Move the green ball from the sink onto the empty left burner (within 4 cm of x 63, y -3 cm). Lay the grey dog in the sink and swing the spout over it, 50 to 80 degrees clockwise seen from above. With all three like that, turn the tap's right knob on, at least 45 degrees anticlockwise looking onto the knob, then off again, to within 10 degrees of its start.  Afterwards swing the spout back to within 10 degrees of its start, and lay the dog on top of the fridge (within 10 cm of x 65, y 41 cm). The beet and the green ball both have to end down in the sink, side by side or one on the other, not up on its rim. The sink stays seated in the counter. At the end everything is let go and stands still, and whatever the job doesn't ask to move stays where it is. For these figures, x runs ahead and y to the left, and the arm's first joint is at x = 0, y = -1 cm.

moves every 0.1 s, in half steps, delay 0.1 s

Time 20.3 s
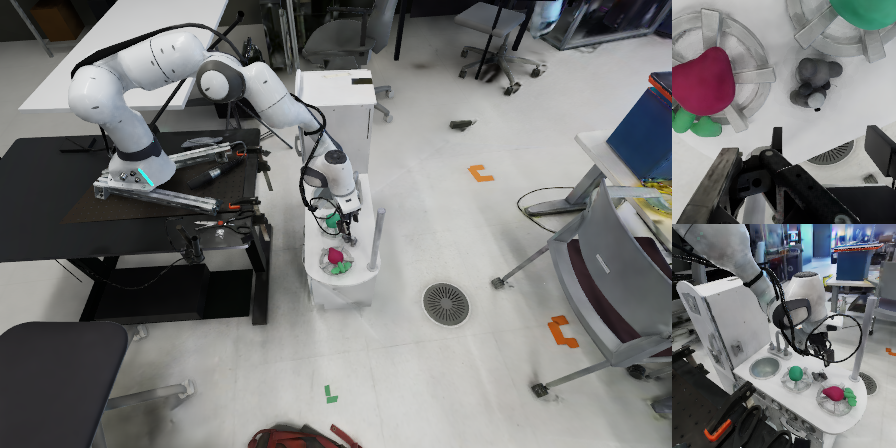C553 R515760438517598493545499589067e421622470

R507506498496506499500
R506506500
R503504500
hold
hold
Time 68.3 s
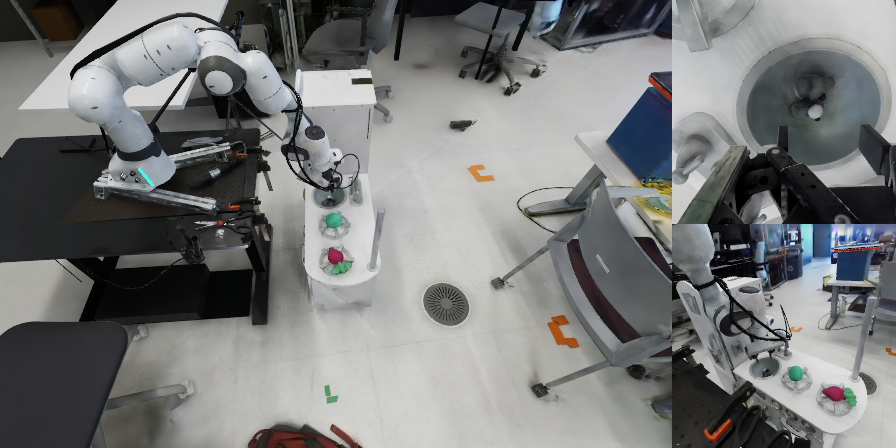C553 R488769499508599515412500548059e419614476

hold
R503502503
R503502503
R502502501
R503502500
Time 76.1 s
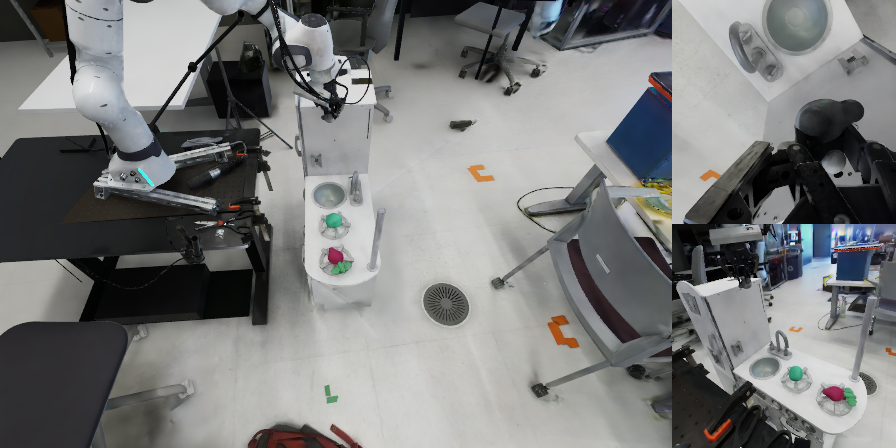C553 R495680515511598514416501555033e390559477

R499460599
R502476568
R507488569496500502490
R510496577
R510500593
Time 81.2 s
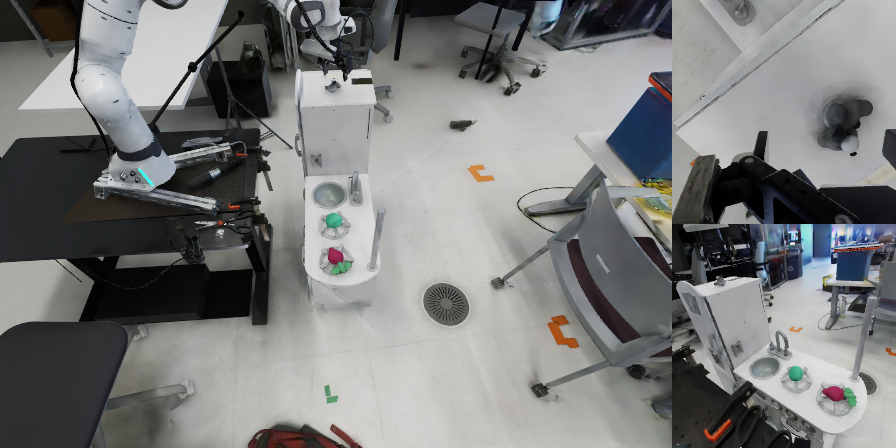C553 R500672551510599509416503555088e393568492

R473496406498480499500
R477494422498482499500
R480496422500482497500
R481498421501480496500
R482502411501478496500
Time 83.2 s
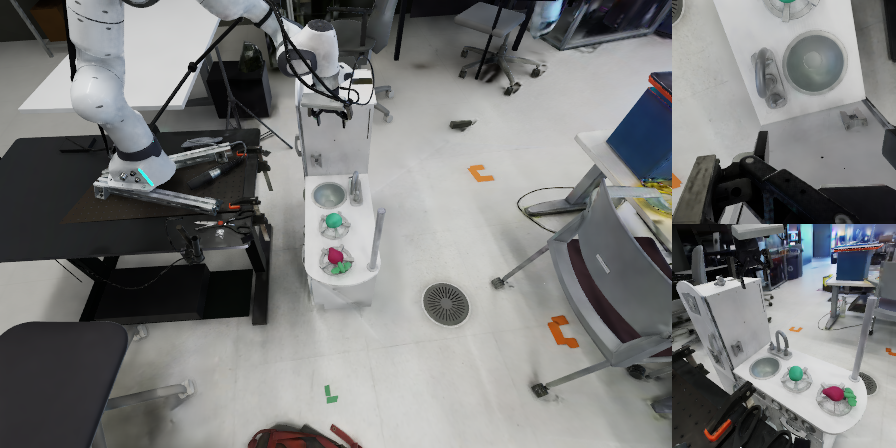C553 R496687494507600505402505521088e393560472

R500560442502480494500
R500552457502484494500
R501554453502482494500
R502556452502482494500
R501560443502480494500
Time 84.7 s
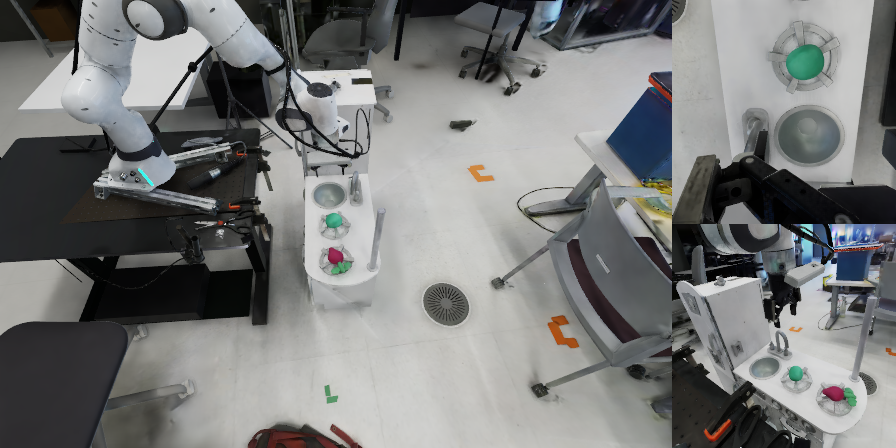C553 R494715460506600504400506494088e405572459

R514554446501480493500
R515560439501478493500
R515550452501482493500
R516554448501482493500
R516556448499482492500
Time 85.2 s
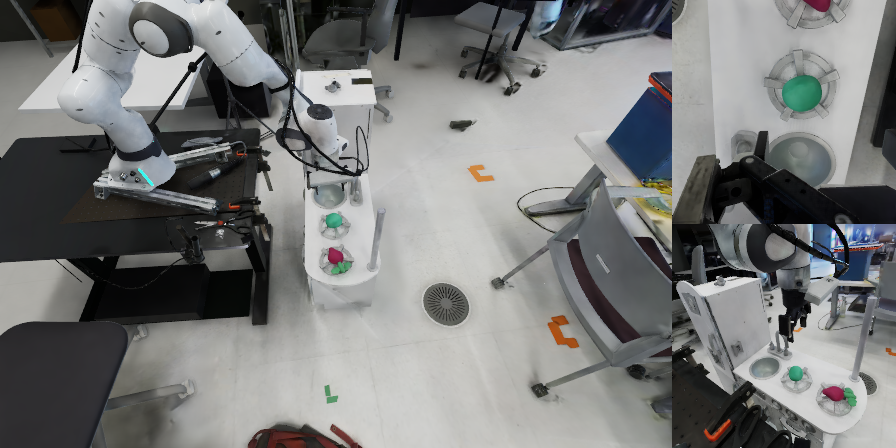C553 R494724449506600504401506484088e408578452

R517562441499480492500
R516550453501484493500
R516554451501482493500
R517556446501480493500
R518562439499480492500
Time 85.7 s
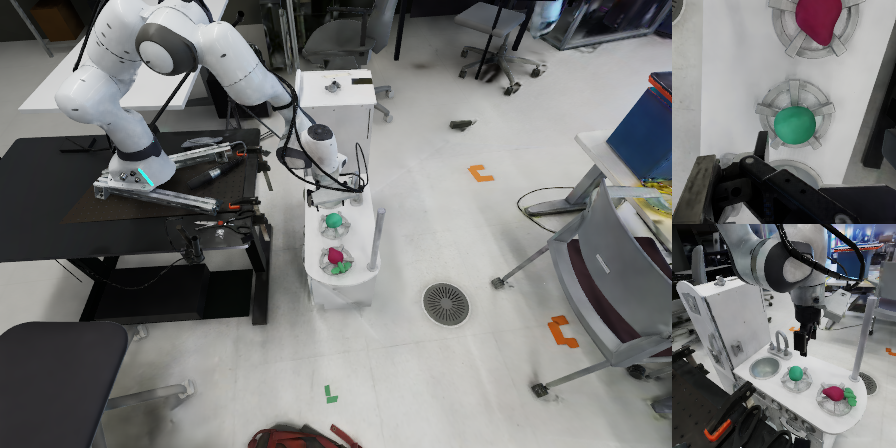C553 R494733438506600503403507475088e411585446

R518552452502484491500
R517556449502484491500
R519558447499482492500
R518560442499480492500
R518552455499482492500
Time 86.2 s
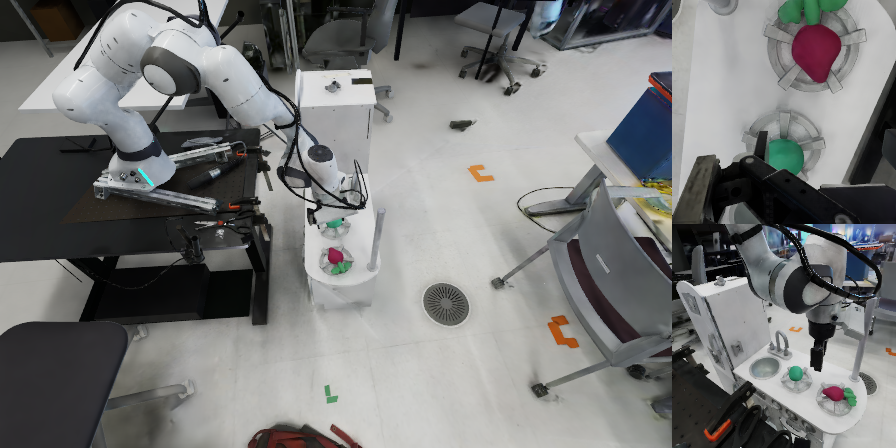C553 R494743426506600503406507467088e413593439

R517548459502484491500
R519542466502486491500
R519536469502488491500
R518532473501488493500
R517528480501490493500
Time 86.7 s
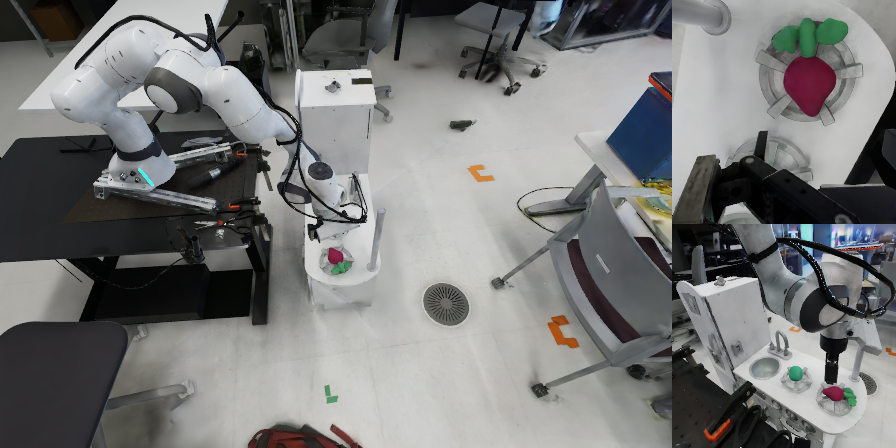C553 R494750418507600503408507460088e414600434

R516524485501490493500
R515520489501492493500
R513518490501492493500
R512518489502492494500
R510518488502492494500
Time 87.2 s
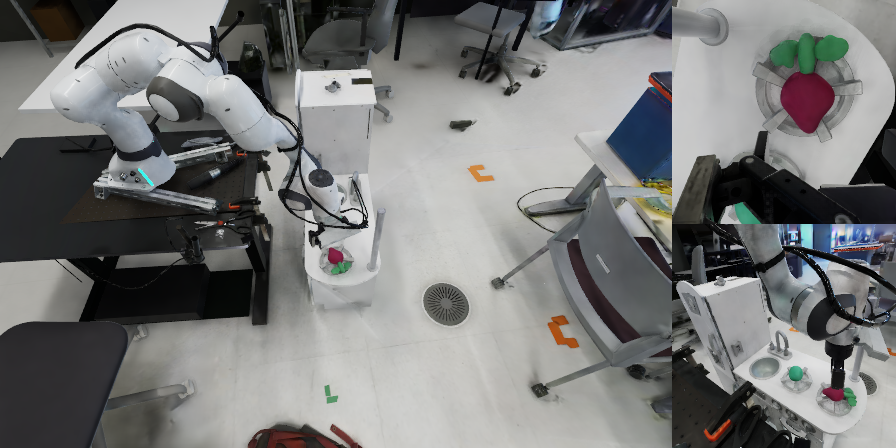C553 R495753415507600502410507458088e414604433

R511516491502492494500
R510512495502494494500
R510508501502496494500
R509506505502496494500
R510504506502496494500
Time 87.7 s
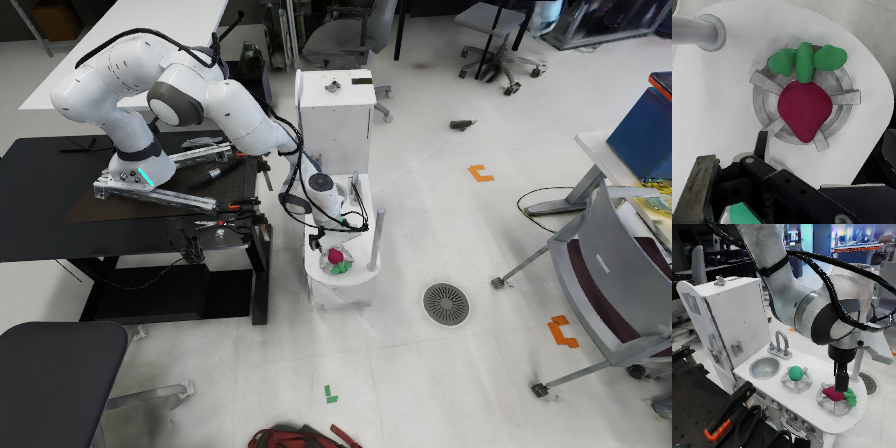C553 R495754413507600502410507456088e414606431

R509504505502496494500
R507504504502496494500
R504504501
hold
hold
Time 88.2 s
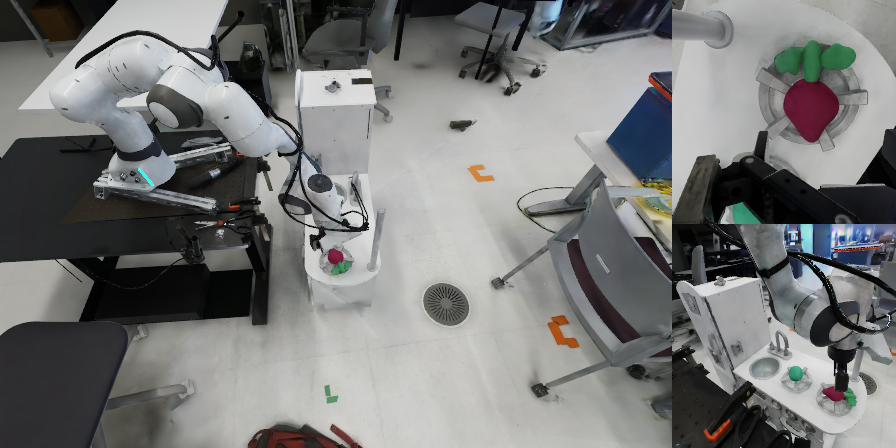C553 R496755414510599503411510455088e414606430

hold
hold
hold
hold
hold
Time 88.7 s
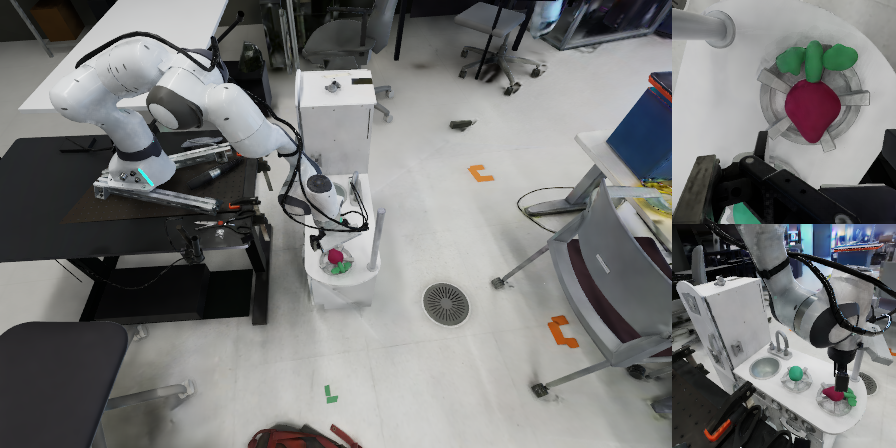C553 R497755414510599504411511455088e414608430

hold
R503528500
R507558498
R507564498
R511578499
R514576499
R518568497
R520560498
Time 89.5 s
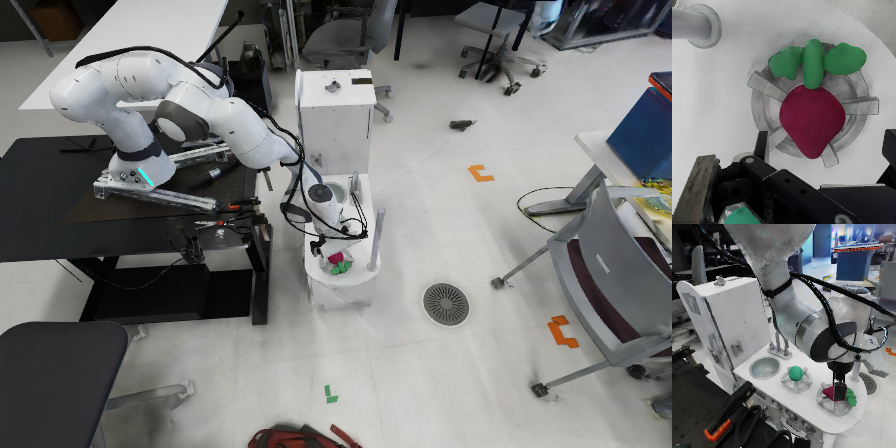C553 R496767414509599504411510455088e415617430

R518550500
R517542501
R514534502
R511526502
R510522501
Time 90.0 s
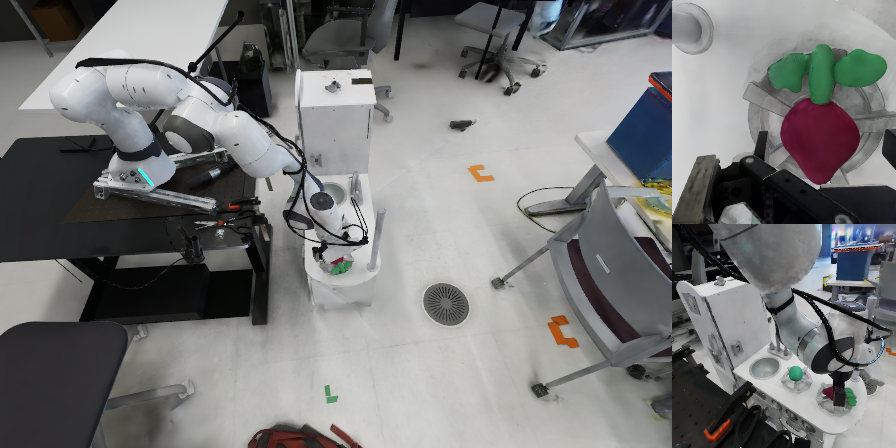C553 R498774414510599504411511455088e415626430

R509522502
R507522501
R506522502
R505518504
R505512504
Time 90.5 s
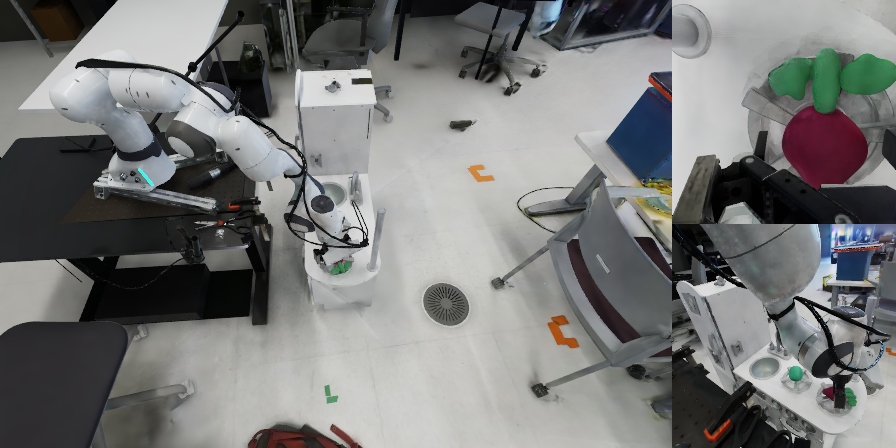C553 R498777414511599504411511455088e415629431

R505508504
R503504503
R500504503500500503460
R499502502500500503460
R498502499500500503460
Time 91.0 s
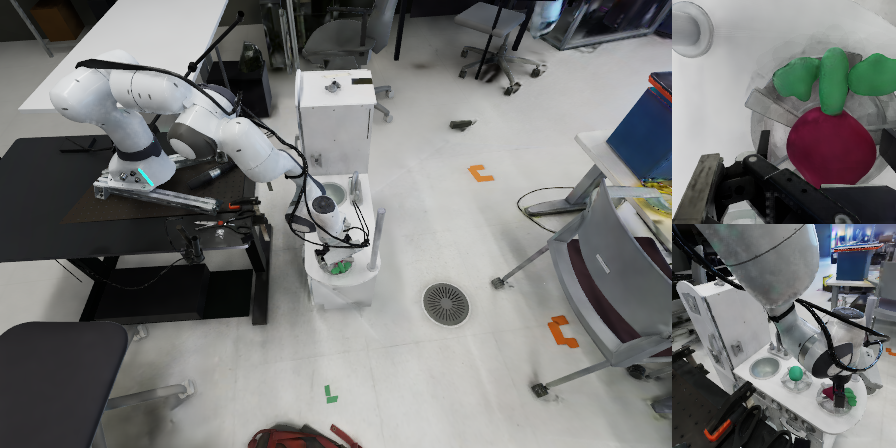C553 R499778414511599504412511455075e415631431

R497500497499500502460
R493498499499500502460
R490500499499500502460
R490500499499500502460
R490500499499500502460
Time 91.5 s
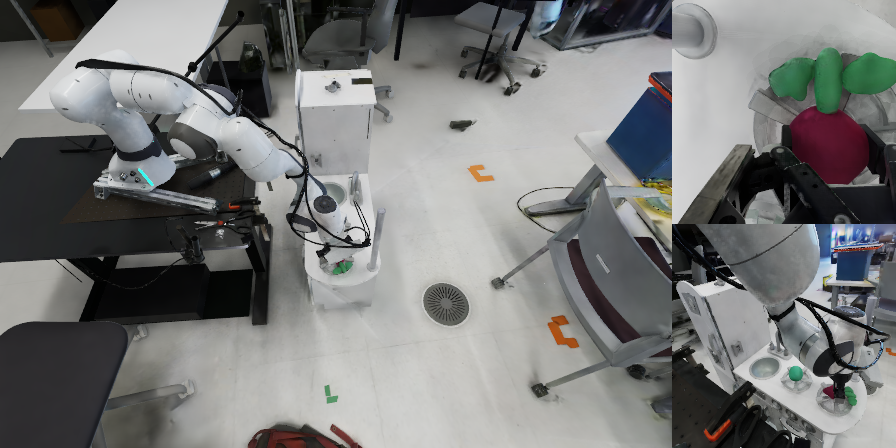C553 R500777414511599504412511455054e415630431

R490500499499500502460
R490500499
R490500499
R490500499
R490500499
R490500499
R490500499
R490500499
R490500499
R490500499
R490500499
R490500499
R490500499
R490464499502506501490
R490430499503512503490
R489390509509528505490
R485358521515542507490
R476358559518552510490
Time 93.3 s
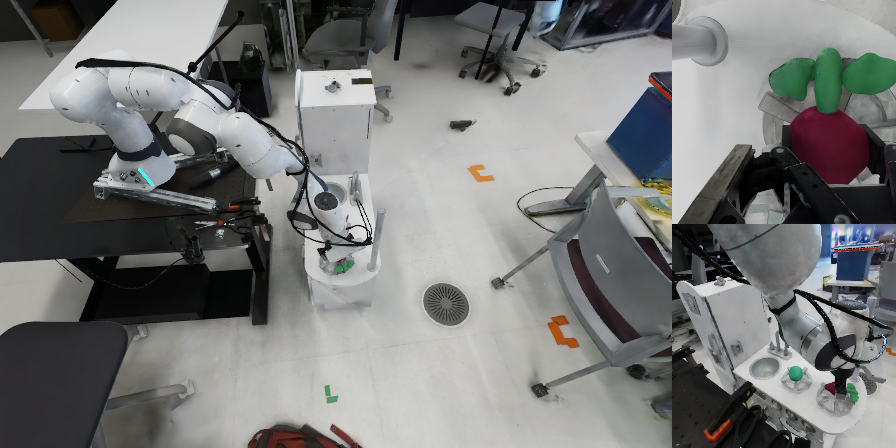C553 R502769414511599504408512462054e416624432

R466368592522556511490
R458406614521552510490
R454438621518548510490
R453462610515544510490
R460476602513544509490
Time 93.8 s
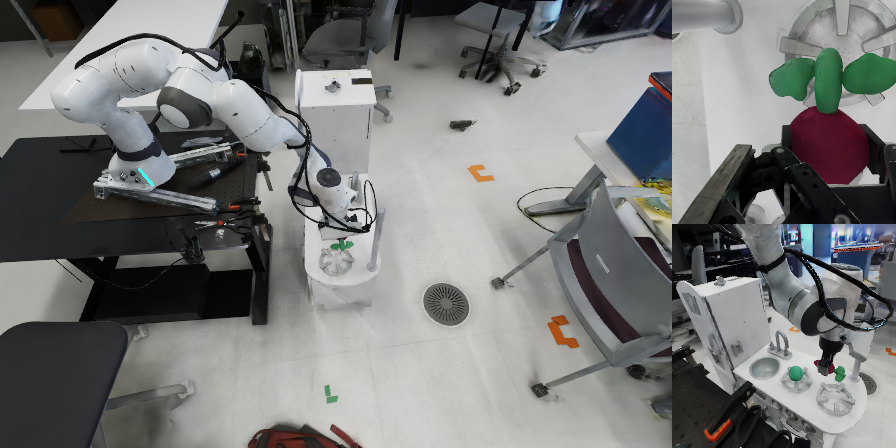C553 R502754431508599512401510490054e416608436

R468482596513544506490
R473482590510544503490
R476482590511544502490
R477480591511544502490
R477480588510542503490
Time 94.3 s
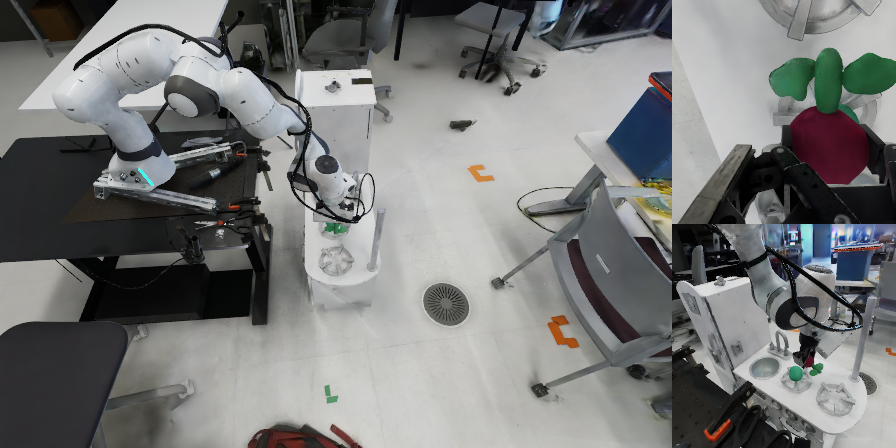C553 R500755448508598517401506511054e418606443

R477478588510544503490
R477478588510544503490
R480478585510542503490
R478480584510542503490
R480480585510544503490
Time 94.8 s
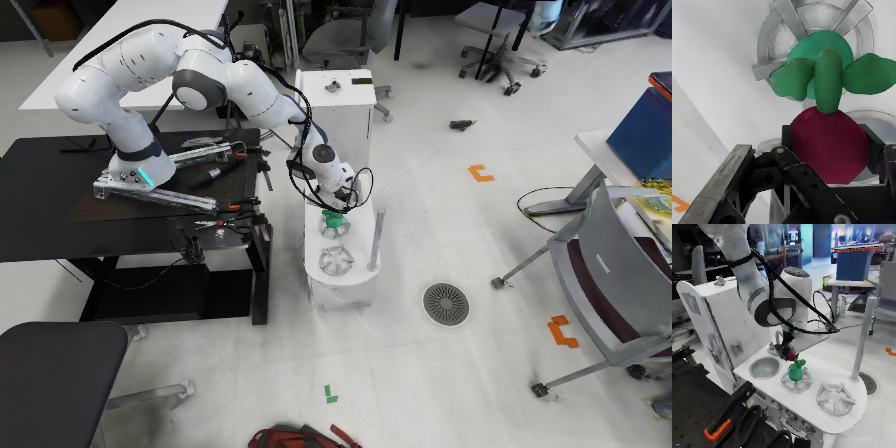C553 R499755466510597523406502533054e419605449

R479480582510544503490
R478482584509544505490
R478484584509544505490
R479486580509542505490
R482494579509544505490
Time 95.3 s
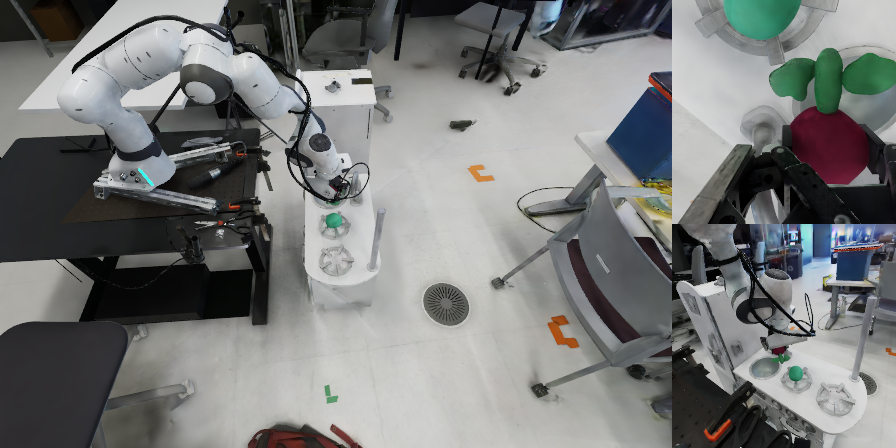C553 R498754487513595528417495555054e420605457

R483504578509544505490
R484510574509544502490
R485532566509544502490
R489552559509544502490
R494562550507544504490
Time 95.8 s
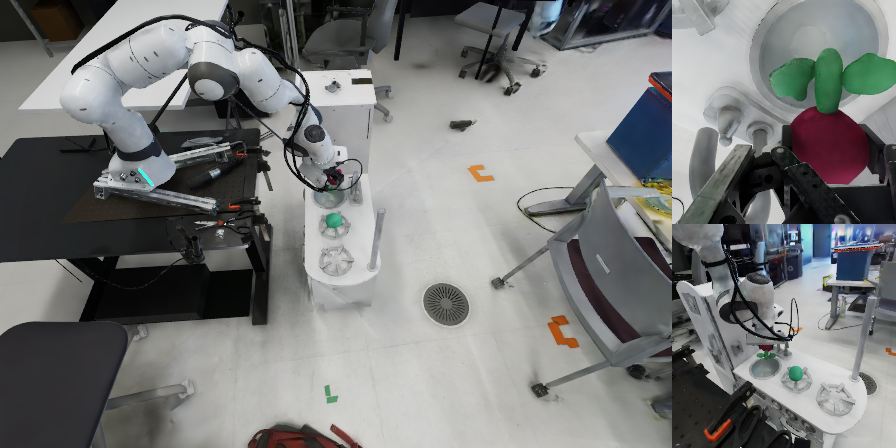C553 R495757503516594531431488572053e420609464

R500578534509544502490
R506588521509546502490
R508590512510544501490
R510594501507540501490
R511588496506534500490
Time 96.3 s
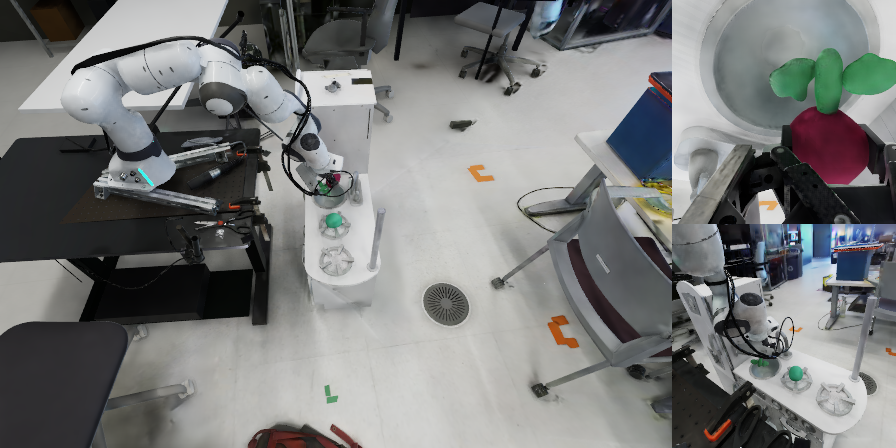C553 R494772509520592533449481584053e421623467

R512578492506528500490
R514564493504524498490
R514550493503520497490
R512540495503516497490
R511530496500514497490
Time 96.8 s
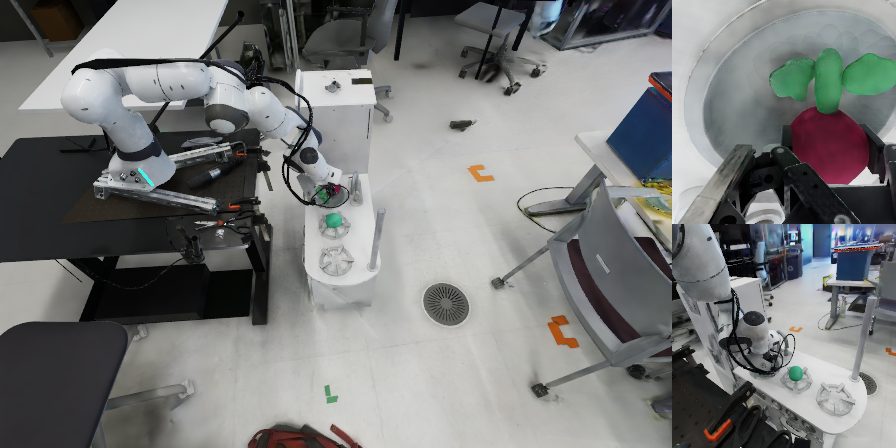C553 R494785508522592533456479587053e419637468

R510524498500512497490
R507520498500510497490
R506520500498508499490
R504520498498508499490
R503520500500508500490
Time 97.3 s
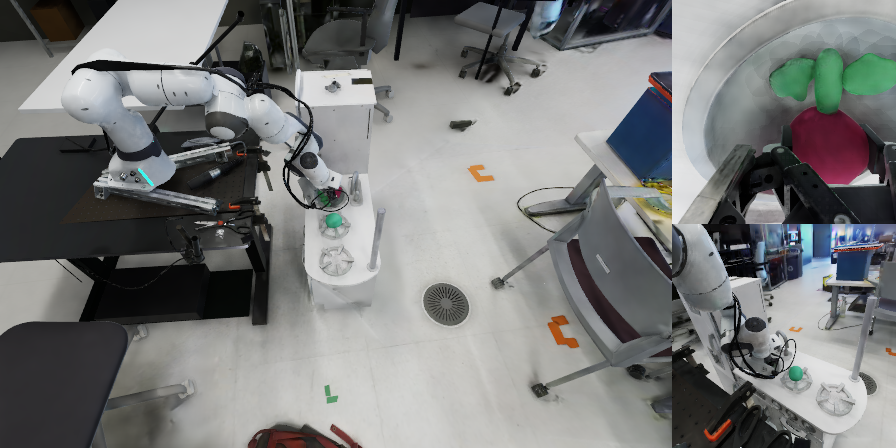C553 R495789508523592533457479588053e418642468

R501514498500506500490
R501508498500506500490
R501504498500506500490
hold
R498500499499506502520
